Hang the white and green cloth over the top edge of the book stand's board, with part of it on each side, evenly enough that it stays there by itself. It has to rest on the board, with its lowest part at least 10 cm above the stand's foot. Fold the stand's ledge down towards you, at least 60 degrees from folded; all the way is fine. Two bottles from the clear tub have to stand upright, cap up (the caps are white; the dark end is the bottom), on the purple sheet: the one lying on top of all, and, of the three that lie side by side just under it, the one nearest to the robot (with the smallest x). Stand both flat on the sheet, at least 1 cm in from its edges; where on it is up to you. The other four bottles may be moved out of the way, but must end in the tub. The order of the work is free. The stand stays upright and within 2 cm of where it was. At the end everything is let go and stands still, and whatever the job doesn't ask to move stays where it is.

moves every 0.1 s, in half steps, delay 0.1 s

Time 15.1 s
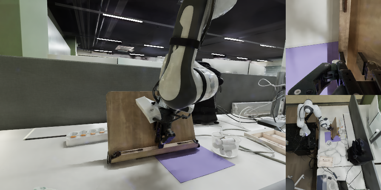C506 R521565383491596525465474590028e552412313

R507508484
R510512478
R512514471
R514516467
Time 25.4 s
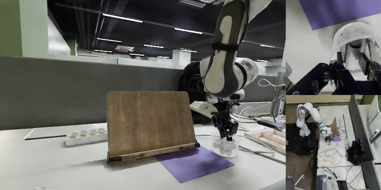C506 R594561392532594507484499599035e564410316

R495528512
R493520511
R493514511
R493512511
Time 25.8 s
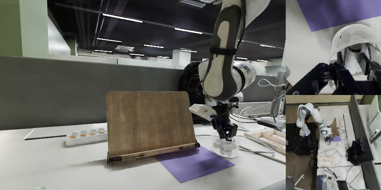C506 R594563393533594506483500599035e563412318

R493512511
R493510511
R498508510
R501504507
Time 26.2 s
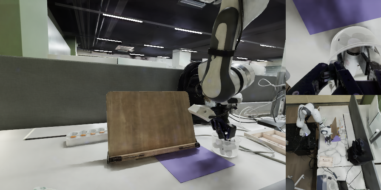C506 R593564393532594506485499599035e562413319

R501500504
hold
hold
R502496499
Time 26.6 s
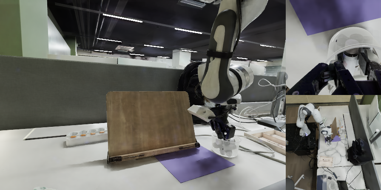C506 R593565394532594506484499599035e562414320

R500496497
hold
R499496498
R499496498
R499496498
R499496498
R499496498501500502465
R499496498501500502465
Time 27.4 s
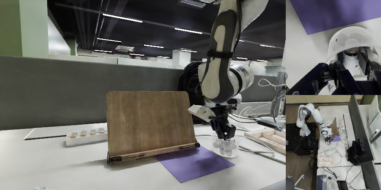C506 R593565394532594506484499599033e562414320

R497496497500500500468
R499498496500500500477
R499498496500500500477
R500500494500500500477
